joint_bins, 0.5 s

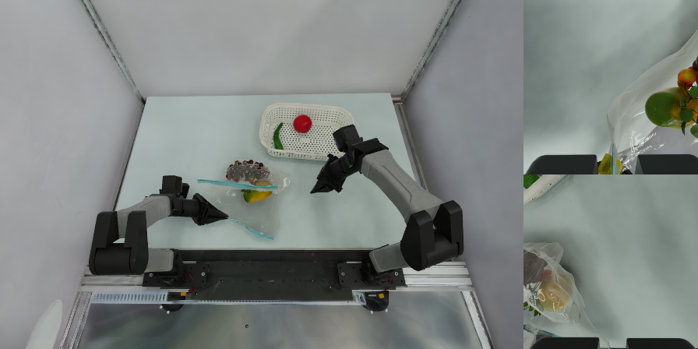R joints 18 81 64 -56 -21 53, 226 -132 147, 14 43 -89, -49 -75 -44, 0. L joints 1 78 24 -20 50 -55, 177 155 61, 19 -76 -62, 67 -36 65, 4. Camera -177 1 955, 50 3 -87, 0 -100 -3

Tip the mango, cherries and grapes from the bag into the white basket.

128 128 128 128 128 128 0 127 126 126 128 127 129 187
